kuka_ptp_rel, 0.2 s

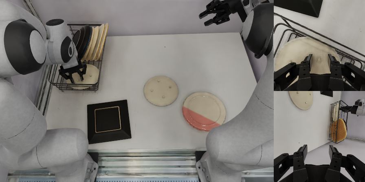R joints -3 19 -15 -104 54 96 98, 594 -285 286, -1 79 -61, 0 61 79, 48. L joints 6 7 -1 -145 2 142 116, 415 341 87, -17 0 -98, -37 93 7, 34. Camera -154 5 973, 48 3 -87, -1 -100 -4

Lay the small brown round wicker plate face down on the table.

R: GRIP(48.4)
L: PTP_REL {A1 -0.08, A2 -0.02, A3 0.06, A4 0.07, A5 -0.01, A6 -0.07, A7 -0.02}
L: GRIP(34.1)
